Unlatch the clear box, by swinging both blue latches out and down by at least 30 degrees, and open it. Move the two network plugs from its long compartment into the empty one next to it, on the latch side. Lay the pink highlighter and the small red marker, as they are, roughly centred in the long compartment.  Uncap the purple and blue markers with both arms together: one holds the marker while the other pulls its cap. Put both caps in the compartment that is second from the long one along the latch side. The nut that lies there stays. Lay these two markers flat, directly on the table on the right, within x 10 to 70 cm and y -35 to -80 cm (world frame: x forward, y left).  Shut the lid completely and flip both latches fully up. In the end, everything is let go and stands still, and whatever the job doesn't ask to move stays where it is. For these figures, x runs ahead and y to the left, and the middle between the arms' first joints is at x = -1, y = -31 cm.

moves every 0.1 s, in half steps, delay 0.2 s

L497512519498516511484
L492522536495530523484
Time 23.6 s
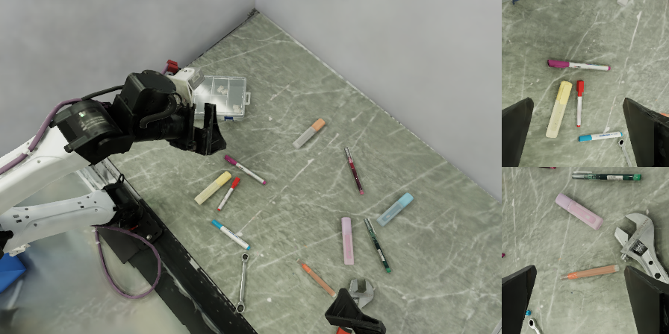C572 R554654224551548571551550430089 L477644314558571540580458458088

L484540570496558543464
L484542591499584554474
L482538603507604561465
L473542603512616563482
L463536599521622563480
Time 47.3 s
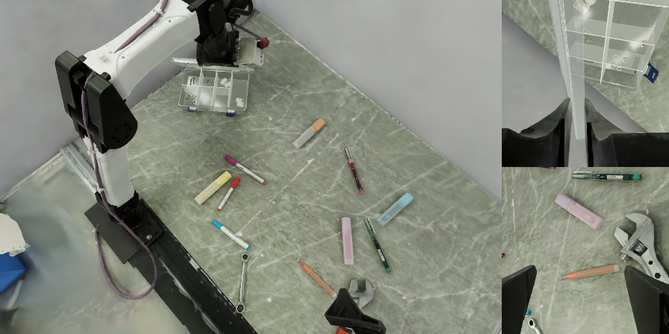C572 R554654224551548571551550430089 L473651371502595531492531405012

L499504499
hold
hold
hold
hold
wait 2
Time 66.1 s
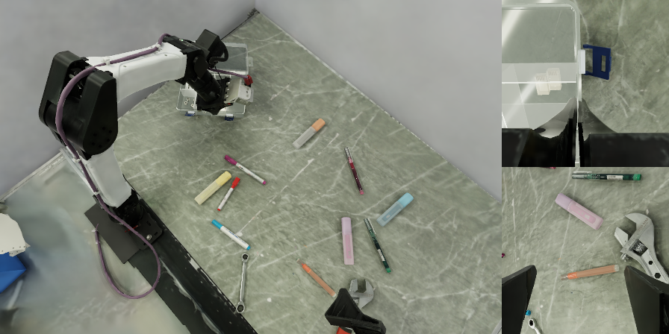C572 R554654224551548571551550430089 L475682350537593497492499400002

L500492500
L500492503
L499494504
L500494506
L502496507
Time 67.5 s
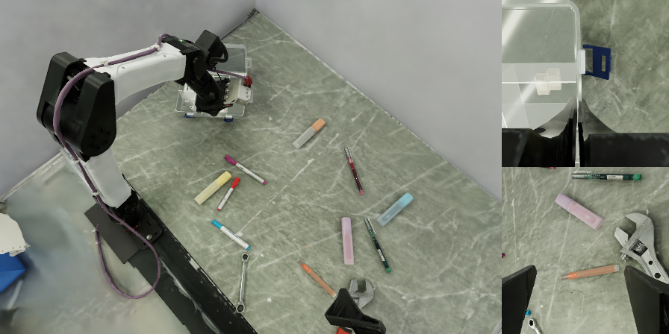C572 R554654224551548571551550430089 L475681349536593496493498400002

L502496507
L503496506
L503496506
L503496506501498499524
L503496506501498499524
L502498504500498500520
L499506499
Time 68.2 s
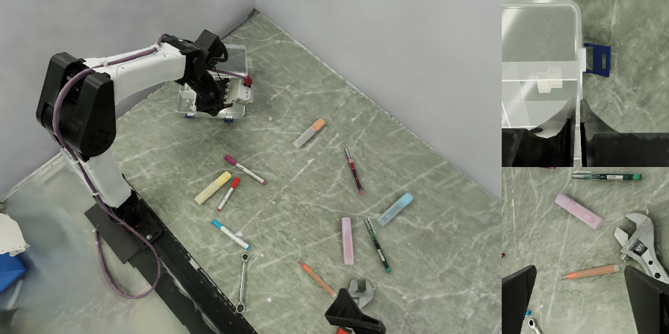C572 R554654224551548571551550430089 L476680350537593498493500400024

L495512493494500503500
L494514492494500503500
L495514490494500503500
L495498490494500503500
L495480490494500503500
L509456484493504502500
L523434478496506499500
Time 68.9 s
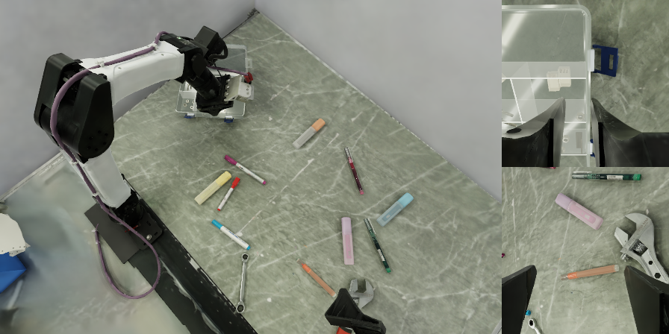C572 R554654224551548571551550430089 L476679351537593498493501400025

L569442449494520492516
L608458418491534486516
L639470394487542482522
L653474388485544478511
L651486386481542477514
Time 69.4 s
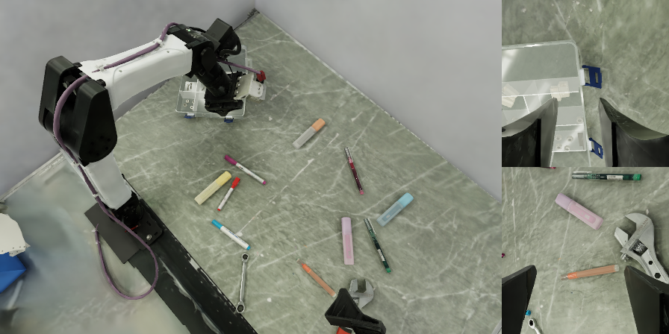C572 R554654224551548571551550430089 L490669344541591494478503403043

L644500382478542480507
L639506375477542481506
L639504373478542480500
L639504367478540480500
L636506364478540480500
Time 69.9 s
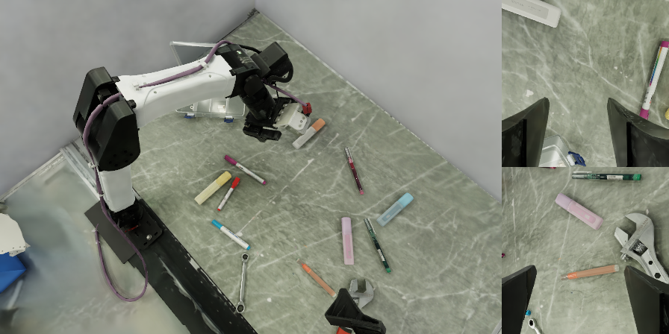C572 R554654224551548571551550430089 L518667322546585475450502414058

L630512359477540481500
L623518355475540483500
L614524350474540484500
L608528347473540486500
L599530349474538487500
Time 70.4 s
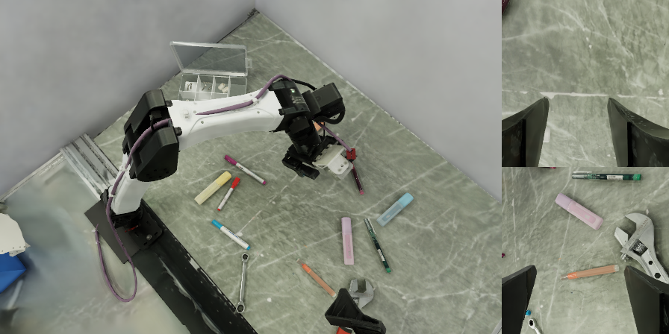C572 R554654224551548571551550430089 L543668297545577455428502431058

L590530355474536490500
L569526378477530492500
L550520399479524497500
L521516433482516502500
L507512454485512505500
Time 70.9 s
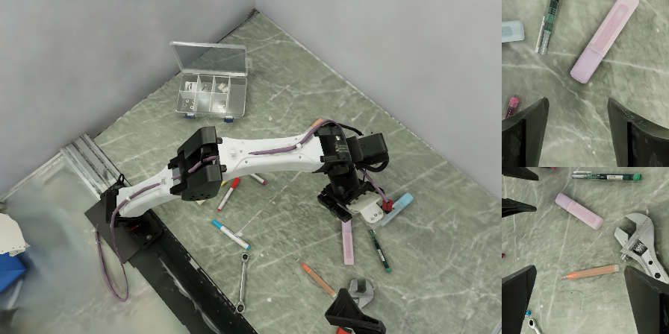C572 R554654224551548571551550430089 L563673272540569439415504448058

L495510476486506506500
L491510483489504506500
L489512485489504506500
L489512485490504507500
L489512485490504507500
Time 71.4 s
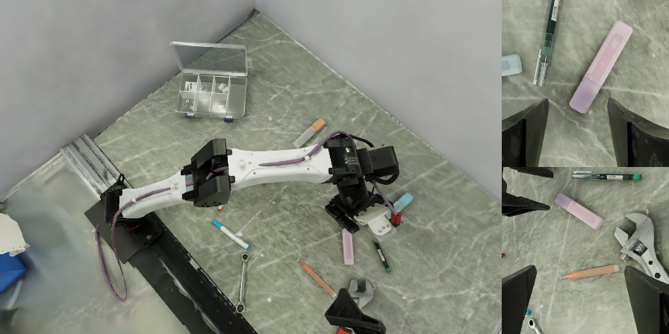C572 R554654224551548571551550430089 L565673268539567436413503451058

L491512486492504506500
L492512488493502505500
L494508492494502503500
L496506496
L497508497
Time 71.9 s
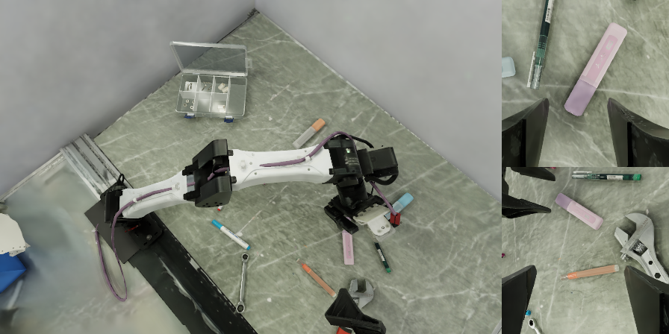C572 R554654224551548571551550430089 L564674267537565434412500452058

L496510499
L496510499
L497510500
L500504503
hold
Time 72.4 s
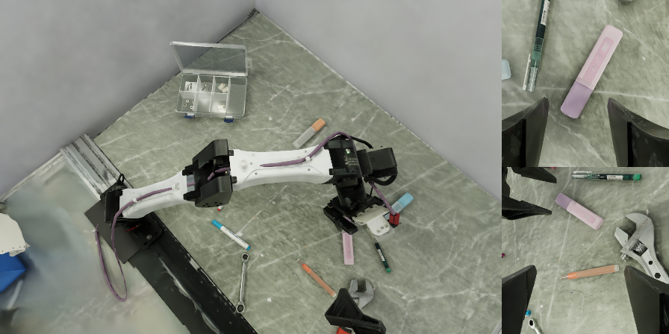C572 R554654224551548571551550430089 L563675266535565433412498452058

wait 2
L510514495
L515530489501496499500
L515546489
L512556492
L511546494
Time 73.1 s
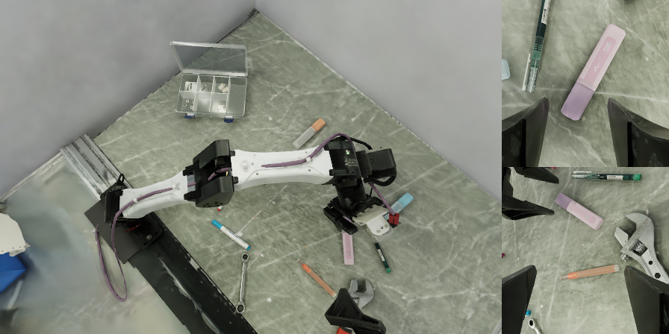C572 R554654224551548571551550430089 L564678266536564433413498451058

L513534498
L510522501
L507512501
L504508501
L501506501
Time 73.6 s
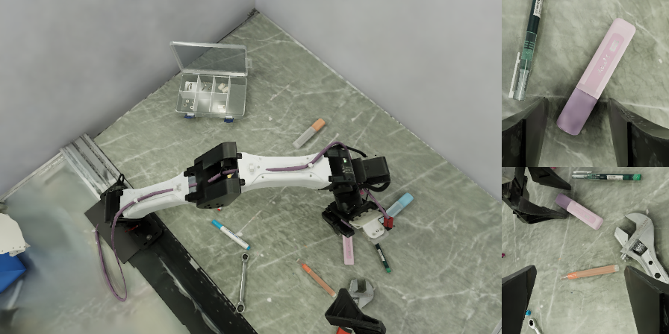C572 R554654224551548571551550430089 L565684265537564433413498451058

L501506501
L501504501
L501504501
hold
hold
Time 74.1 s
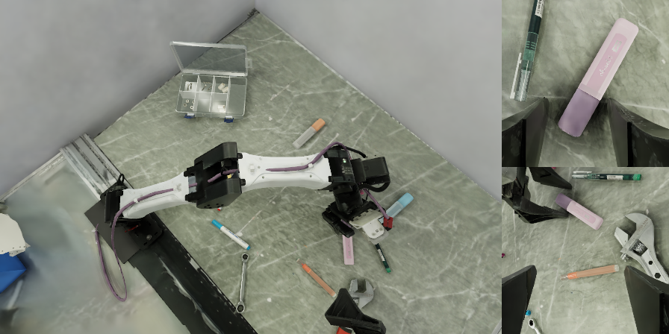C572 R554654224551548571551550430089 L565684265537564433413499451058

hold
hold
hold
hold
L500500500500500500460
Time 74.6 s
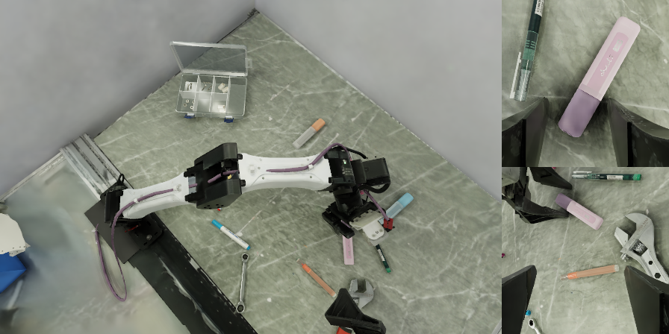C572 R554654224551548571551550430089 L565685265537565434413499451058

L500500500500500500460
L500500500500500500464
L500500500499500501488
L500500500499500501488
L500500500499500501488
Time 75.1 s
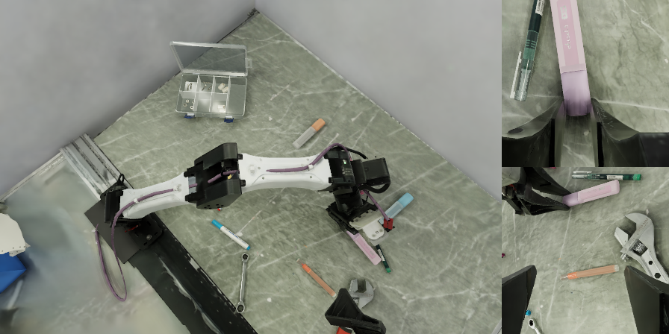C572 R554654224551548571551550430089 L565685265537565434413499450024

hold
hold
hold
hold
hold
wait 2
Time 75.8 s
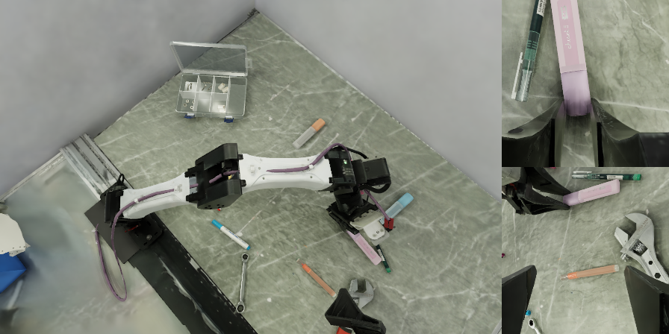C572 R554654224551548571551550430089 L566685265537565434413499450024

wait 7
L499500499500502500515
L499500499500502500515
L500498500500500497513
L504496501
L504496501
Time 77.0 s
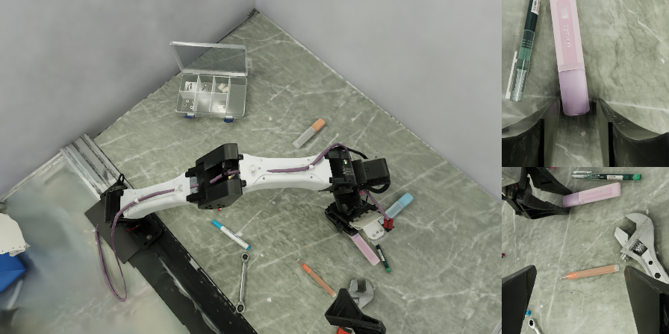C572 R554654224551548571551550430089 L565685265536565433413497451037

L503498503
L500498503
L505496494503492500500
L514494485501482501500
L520496481503476503500
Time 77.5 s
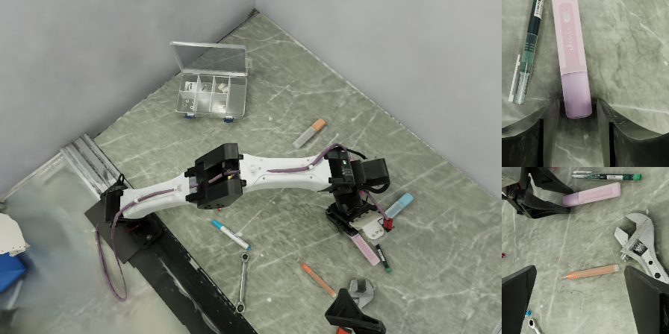C572 R554654224551548571551550430089 L565685264537564433413499451037

L526498475504472501500
L523496478503480500500
L515498484503486500500
L508496494501490501500
L506498500501492501500
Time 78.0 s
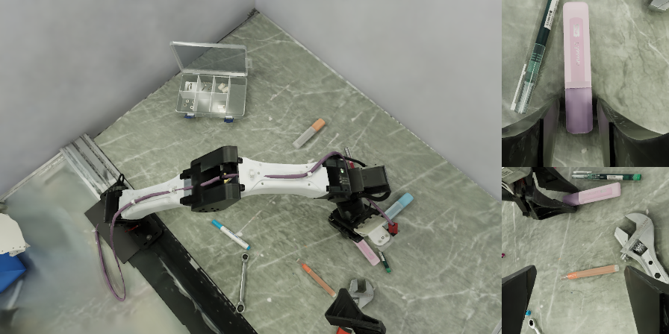C572 R554654224551548571551550430089 L568685261544564437418499442037

L503498500503494503500
hold
hold
hold
hold
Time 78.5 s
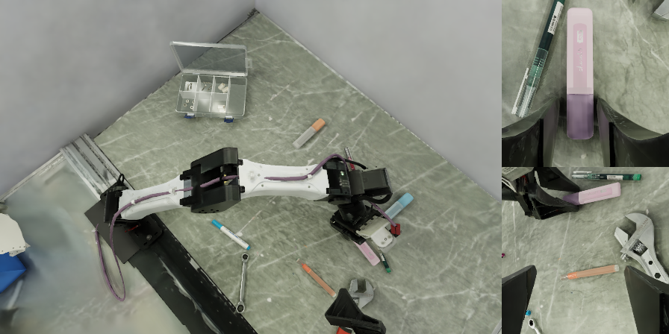C572 R554654224551548571551550430089 L569685261545564438420499440037

hold
hold
hold
L499498501500500500474
L499498501500500500474
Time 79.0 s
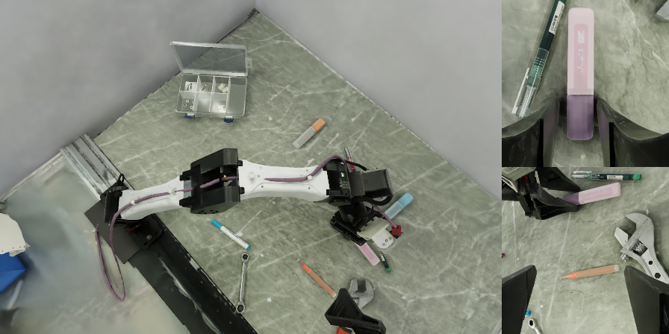C572 R554654224551548571551550430089 L569685261546565439421499439037

L497496500500502500481
L499498499499502501489
L499498499499502501489
L499496499500502500489
L500478500
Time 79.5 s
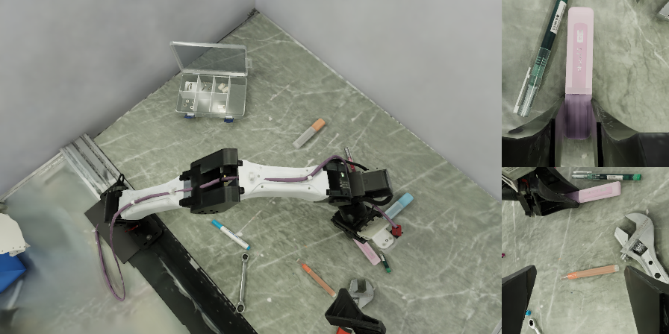C572 R554654224551548571551550430089 L569685261546566440421499439023

L501460499
L491430519500488497490
L486400539503476494490
L460396588505442491490
L444392631509416487490
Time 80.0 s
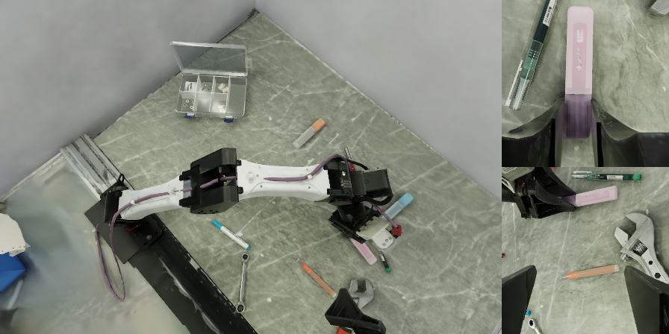C572 R554654224551548571551550430089 L565684262543569442423494437023

L433404673515392484490
L448414695518380478490
L448432695520372478490
L434450687519370485490
L418460677519368488490
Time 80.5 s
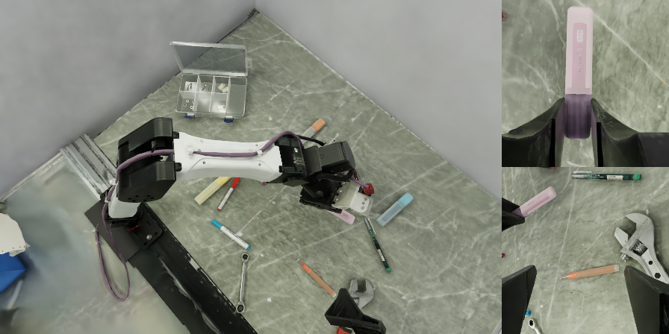C572 R554654224551548571551550430089 L544672287562576479468500405023

L405462677519366491490
L390466673518364492490
L380468669518362495490
L362476658514362499490
L347484645513360504490
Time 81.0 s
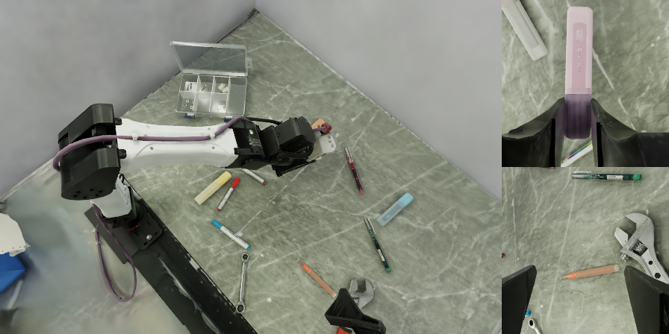C572 R554654224551548571551550430089 L521669318549578539549512414023

L336490634510362507490
L332488626510362509490
L365486631510386507490
L404484640513408504490
L448498618513442501490
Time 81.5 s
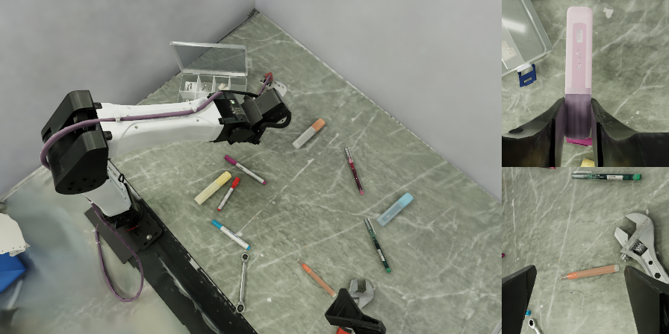C572 R554654224551548571551550430089 L494668338505580560592520466023

L473506592510466501490
L492500556508484500490
L504490539511490497490
L508486532511492497490
L505490530511494497490
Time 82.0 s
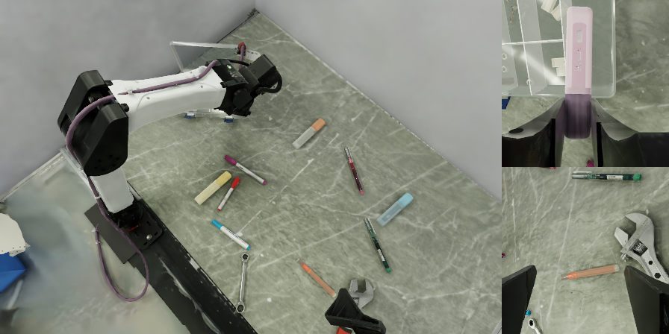C572 R554654224551548571551550430089 L487670351489579560597523488023

L505490530511494497490
L505492530511494497490
L507492528510494495490
L507494522510494495490
L506494514507496495490
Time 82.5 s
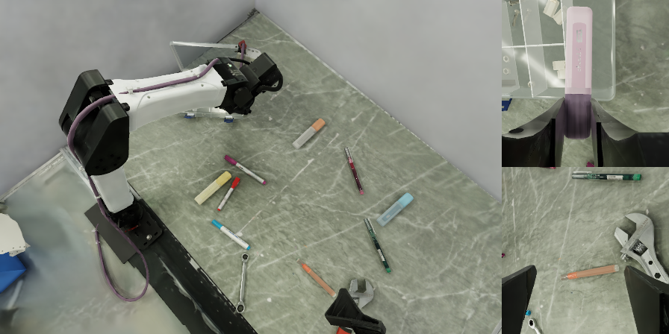C572 R554654224551548571551550430089 L487669353488578561597523490023

L505496507
L504498501
hold
hold
hold
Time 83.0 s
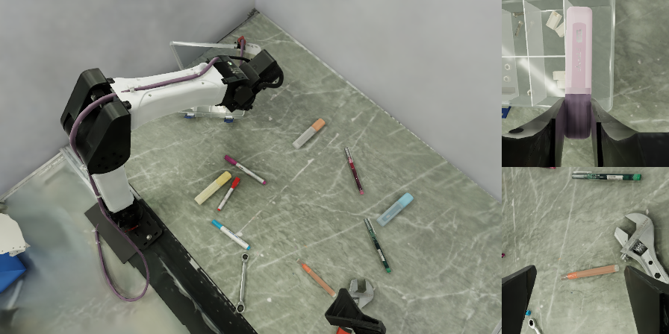C572 R554654224551548571551550430089 L488668355488576564597521493023

hold
L500516500
L502530504
L499544510
L495556512497498503490
L489554512499500504490
L485550511497500506490
L485544505500502506490
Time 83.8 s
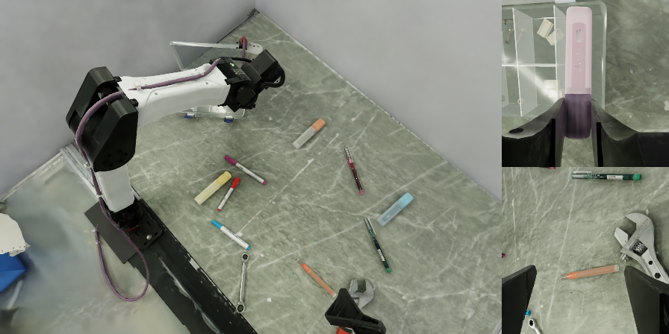C572 R554654224551548571551550430089 L490672358489575565598519494023

L485542502502504507490
L483544495505504507490
L481546491507506507490
L483538489505504507490
L487526491502504507490
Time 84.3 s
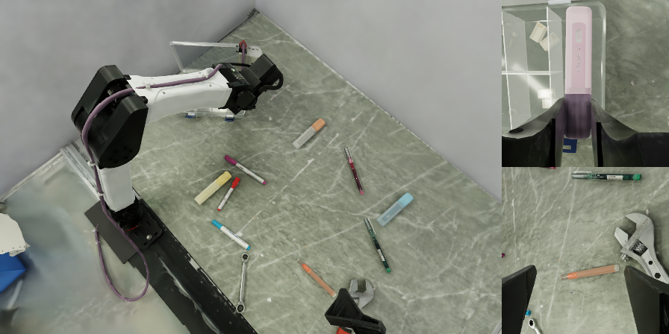C572 R554654224551548571551550430089 L489677360490573567598518495023

L494512492502504504490
L493512490500504506490
L491512489499504507490
L490514488499504507490
L488514489499504507490
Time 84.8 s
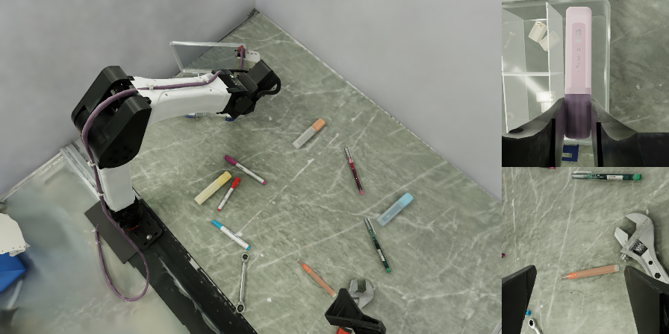C572 R554654224551548571551550430089 L489679360489572569598519496023

L490512491497504506490
L495504493
L501498496
L501498496
L501498496
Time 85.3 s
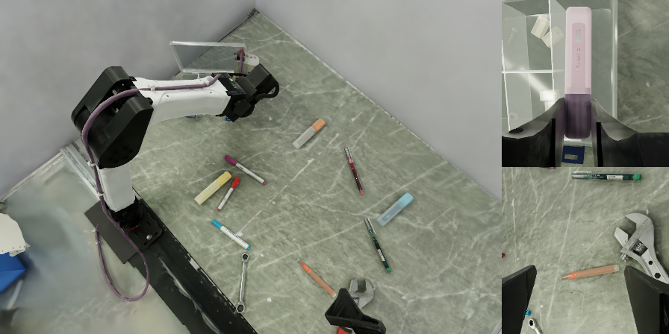C572 R554654224551548571551550430089 L487680360488572569597522494023

L501498496
L501498496
L503498497
L501498499
L501498499
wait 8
L501498499500500500514
L501498499500500500506
hold
hold
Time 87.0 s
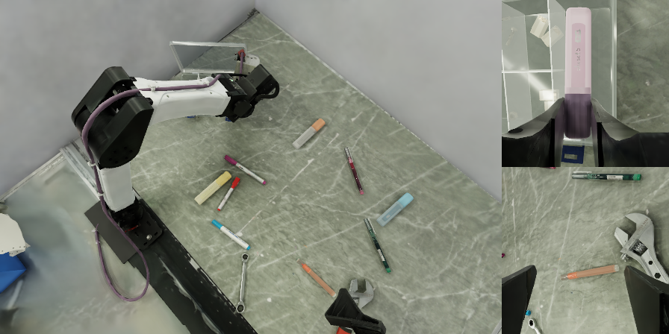C572 R554654224551548571551550430089 L488680359489572569597521494028

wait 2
L498486496
L498468490
L499436469501502499500
L501406455
L508408406505512488500
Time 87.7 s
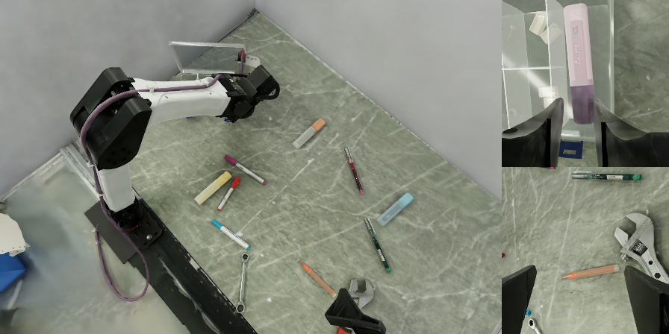C572 R554654224551548571551550430089 L487679357488573567597523492028

L510430365508520483500
L504464330506528481500
L494494315504530484500
L484512322505530483500
L477520330506528481500
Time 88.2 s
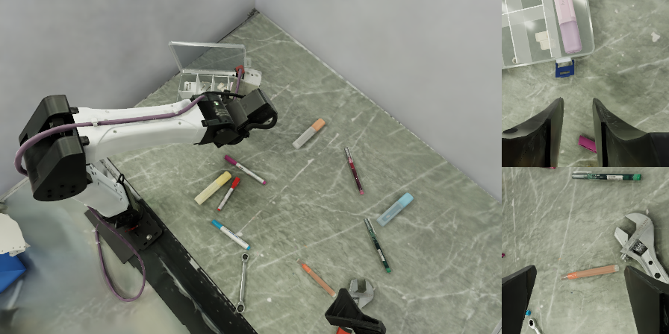C572 R554654224551548571551550430089 L489666329508572569596514474028

L469528341508526480500
L470530353508522477500
L470530385508514480500
L471528413508508483500
L480518457508498488500
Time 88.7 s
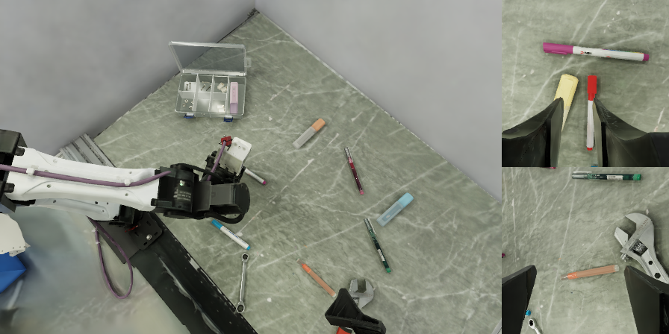C572 R554654224551548571551550430089 L485670292535569563585504448028

L484510485508492491500
L490504505508490494500
L492504512508490497500
L492504514508494500500
L492504514508494500500
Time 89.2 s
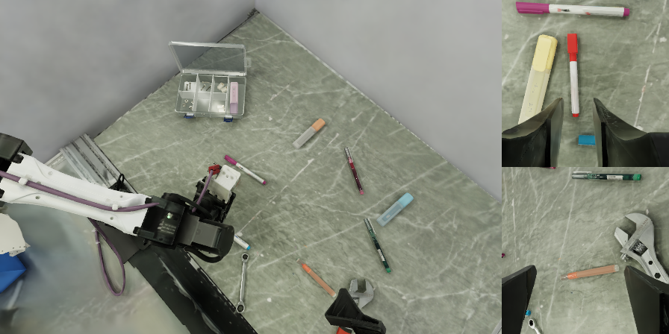C572 R554654224551548571551550430089 L483672285540567562585498447028

L492504514509496502500
L492504514509496502500
L495504512507496501500
L495504509506498503500
L497504506
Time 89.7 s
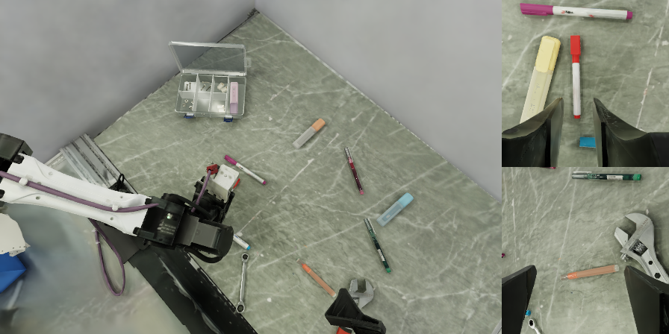C572 R554654224551548571551550430089 L482672286540565564586499448028

L499504501
hold
hold
hold
hold
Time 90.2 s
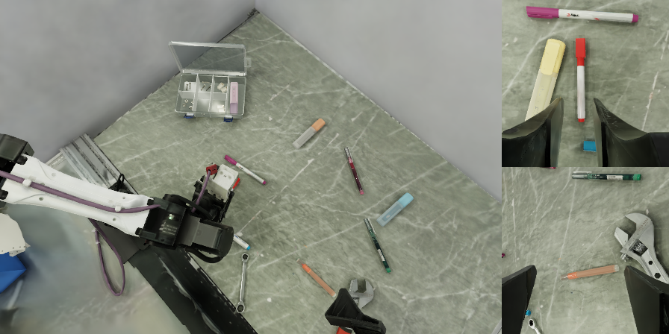C572 R554654224551548571551550430089 L482673287538565566586501449028

hold
L500518494
L500538492499500499500
L500554489
L505560491
L514544491497498492500
L521532492497498489500
L521514492497498486500
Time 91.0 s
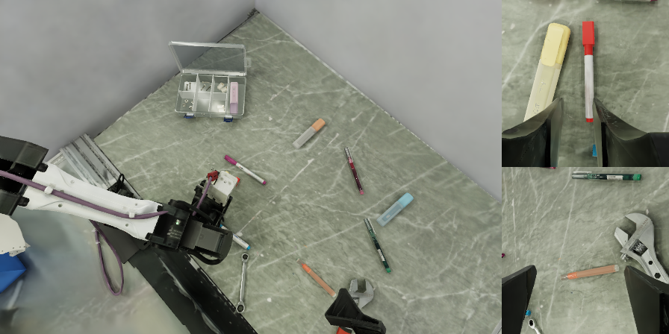C572 R554654224551548571551550430089 L479683286535566567586506449028

L515508495497498489500
L513500495498498490500
L514496497497500492500
L511498497498500493500
L511498497498500493500
